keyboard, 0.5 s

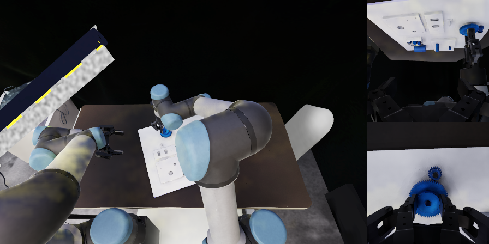R -105 888 572, 0 100 0, 96 0 28, 31. L -267 734 409, 90 42 13, -15 0 99, 85. Camera 934, -1 82 57, 100 1 0

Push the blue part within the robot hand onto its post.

R> f5 x31
